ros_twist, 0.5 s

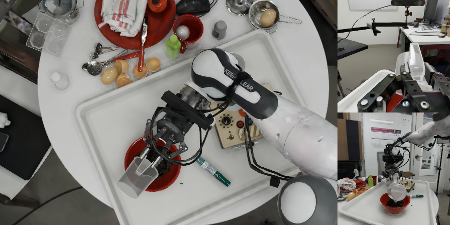R 504 111 178, -54 83 -11, 84 55 -1, 26. Camera 406 96 1305, 17 -7 -98, -34 -94 0

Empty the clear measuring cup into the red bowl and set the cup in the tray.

twist: {linear: {x: 0.017, y: 0.035, z: 0.039}, angular: {x: -0.55, y: -0.39, z: 0.01}}
gripper: {position: 0.000}
